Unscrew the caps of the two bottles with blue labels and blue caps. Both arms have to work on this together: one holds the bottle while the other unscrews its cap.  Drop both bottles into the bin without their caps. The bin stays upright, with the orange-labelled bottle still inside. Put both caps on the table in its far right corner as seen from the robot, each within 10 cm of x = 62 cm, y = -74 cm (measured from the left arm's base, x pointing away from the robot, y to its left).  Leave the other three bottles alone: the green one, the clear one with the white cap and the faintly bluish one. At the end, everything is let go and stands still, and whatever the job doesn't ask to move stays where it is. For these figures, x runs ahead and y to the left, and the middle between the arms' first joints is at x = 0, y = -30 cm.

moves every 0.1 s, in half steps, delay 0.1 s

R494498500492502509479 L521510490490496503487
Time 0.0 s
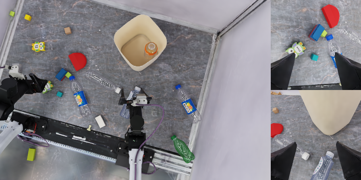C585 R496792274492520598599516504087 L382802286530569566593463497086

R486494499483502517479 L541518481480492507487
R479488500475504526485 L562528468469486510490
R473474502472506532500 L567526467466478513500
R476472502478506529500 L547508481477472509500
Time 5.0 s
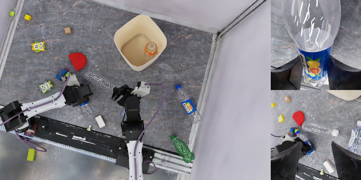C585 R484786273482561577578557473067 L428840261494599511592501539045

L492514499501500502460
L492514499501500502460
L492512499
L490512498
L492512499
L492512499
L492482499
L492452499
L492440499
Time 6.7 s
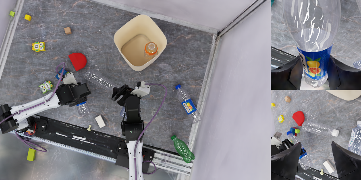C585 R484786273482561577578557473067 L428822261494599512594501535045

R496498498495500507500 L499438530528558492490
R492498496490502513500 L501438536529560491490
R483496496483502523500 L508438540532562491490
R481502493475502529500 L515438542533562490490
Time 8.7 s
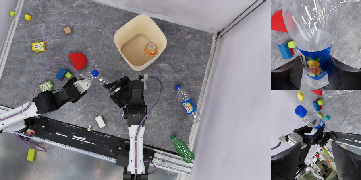C585 R470777271446570546533568435067 L431806276540580544558515420045

R483486483456506535500 L531458521544556481490
R483488483456506535500 L532454523544556478490
R483492483455504533500 L533454524544554478490
R483494483456504532500 L532456525545552475490
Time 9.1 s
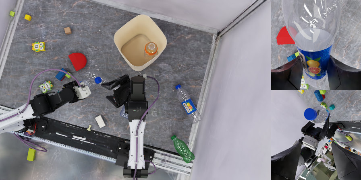C585 R467774271438569537523562425067 L432806276553573543537526411045

R487496485462504527500 L531454524537540476490
R487500485465504524500 L531454521535538476490
R487502488465504524500 L531450521535536476490
R484502490467502523500 L527454519533536477490
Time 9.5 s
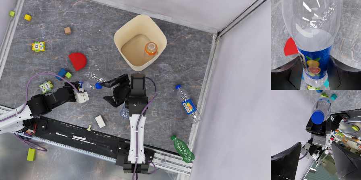C585 R465773271432567529516553417067 L433807278563566540520536409045

R488504489471502519500 L521454516527526480490
R492502488478502514500 L523450515522518479490
R497500487483502511500 L522450513517512480490
R498500486487500509500 L518454511513508481490
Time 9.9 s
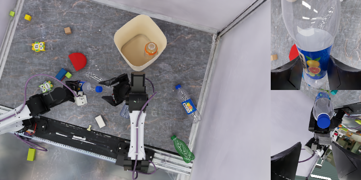C585 R464774271428565525512547413067 L435807278569562537510542410045

R500500487487500509500 L513458512511504482490
R500500487488500508500 L510460512510502484490
R498502488490500506500 L510464512510502487490
R499502493491500505500 L509474508507502489490
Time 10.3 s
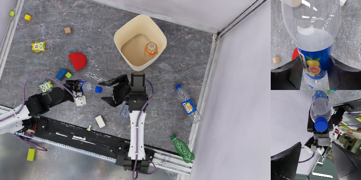C585 R463773270427564523512545412067 L436804279572558538511545411045

R500504497494500502500 L507488505503502495490
R502504499 L504498502
R503504500 L500502500
L499504498
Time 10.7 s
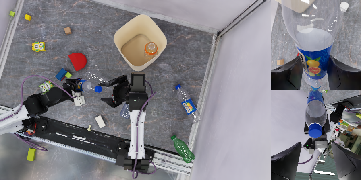C585 R463774269426563521511542410067 L437801280575554538512547412045

L499504498
L499504498
L499504498
L497504500
L499504498
L499504498
L499504498
R497506505 L499504498
R493512511 L497504500
R483522514 L497504500
R473530515 L497504500
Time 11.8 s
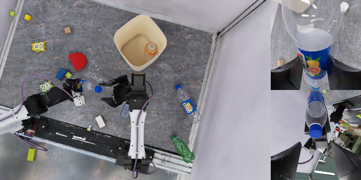C585 R463774270426563521511543410067 L437801280575554538512547412045

R470534515 L497504500
R468530512
R478520511502500499484
R487516509502502496484
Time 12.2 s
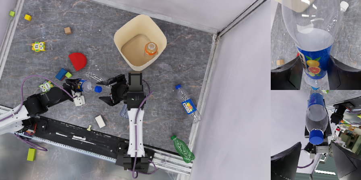C585 R460777271425563521510542410065 L437801280575554538511546412045

R492512506502502496488
R493510504
R493512501
R493512501
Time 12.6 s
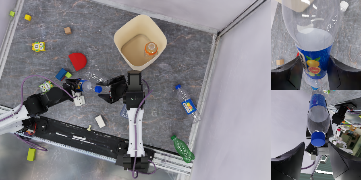C585 R460777272425562522509542410051 L437801280575554538511546412045

R494510500502498496460
R497504500502500496460
R500502500502500499460
R500500500502500499472
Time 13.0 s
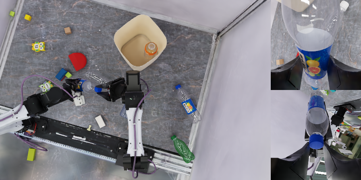C585 R459779272426563521510542410029 L436801280575554538512546412045

R501500502502500499472
R501498502502500499472
R503498500537470487490
R503496500573440478490
R503496500603414467490
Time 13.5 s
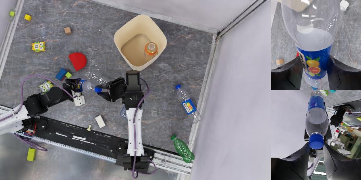C585 R459779272426564522514546413029 L436801280575555538511546412045

R504496502621398463490
R504500499627390461490
R504502499630386458490
R506502498631384457490
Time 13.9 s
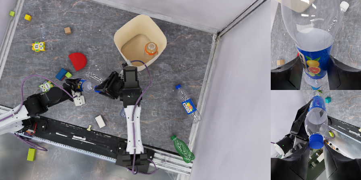C585 R458778272426564523553575462029 L437801280575554538511546412045

R507502499631384457490
R510504499631384457490
R508504501630384458490
R508502501631384457490 L503496500
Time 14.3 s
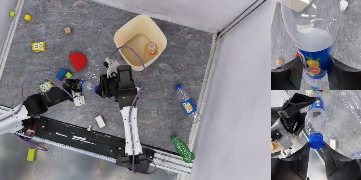C585 R458778272426564523567563540029 L436802280574556538511546412045

R510494502635386459490 L508488504
R510490502638384459490 L511486504504500492490
R510492502638386459490 L510486502503500495490
R511492504611406467490 L510488502503500495490
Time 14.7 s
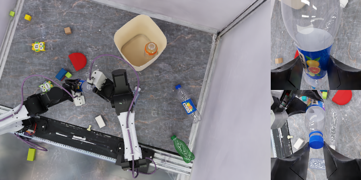C585 R458778271426564522536510593029 L435803280573556538510546412045

R513492502585428473490 L507490502
R520486502553454482490 L507492502
R526486496531470487490 L503496500
R538476489515484493490
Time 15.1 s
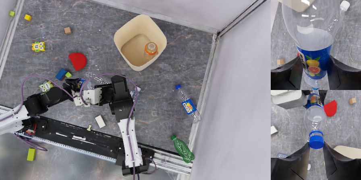C585 R459776271426563523502468595029 L436801280575554539512547412045

R547464484507490496490
R540468485
R521478485
R504494486495494504490
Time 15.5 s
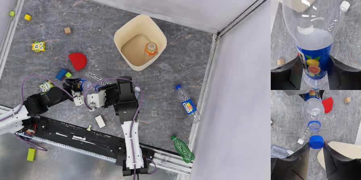C585 R465772270428565525497462592029 L437801281575554539512547413045

R499494490495494504490
R498492494497496505490
R499492496497496505490
R499492498498498507490
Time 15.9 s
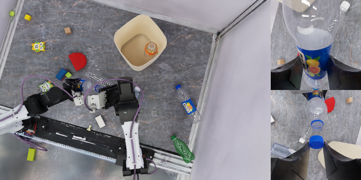C585 R466772269428566523496463593029 L437801281575554539512547413045

R497496500497498505490
hold
R496500498
hold
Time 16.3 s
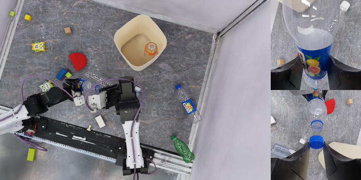C585 R466772269427564522496464593029 L436801280575554539512547412045

hold
hold
hold
hold
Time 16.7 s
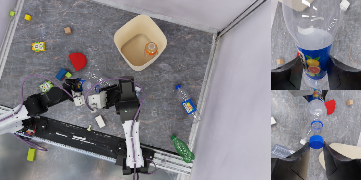C585 R466772269426564521496464593029 L436802280574555539512547412045

R524490501498508501490
R548480501496516501490
R575476505488528502490
R586478509483536501490
R561494504483528501490
